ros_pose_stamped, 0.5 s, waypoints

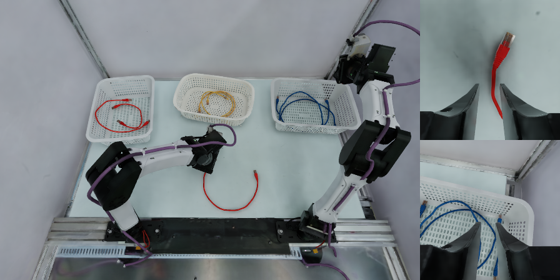R 543 -471 236, 88 3 -47, 11 -99 13, 20. L 238 52 29, 37 -12 -92, -34 -94 -2, 27. Camera -123 15 854, 51 2 -86, 1 -100 -2
right_pose: {position: {x: 0.5435, y: -0.4706, z: 0.2355}, orientation: {x: 0.853, y: 0.081, z: 0.515, w: 0.030}}
right_gripper: {position: 0.0197}
left_pose: {position: {x: 0.2380, y: 0.0516, z: 0.0291}, orientation: {x: 0.965, y: -0.174, z: 0.195, w: 0.025}}
left_gripper: {position: 0.0272}

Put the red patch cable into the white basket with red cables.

right_pose: {position: {x: 0.5434, y: -0.4705, z: 0.2351}, orientation: {x: 0.853, y: 0.082, z: 0.515, w: 0.030}}
right_gripper: {position: 0.0202}
left_pose: {position: {x: 0.2451, y: 0.0452, z: 0.0152}, orientation: {x: 0.962, y: -0.171, z: 0.210, w: 0.034}}
left_gripper: {position: 0.0268}
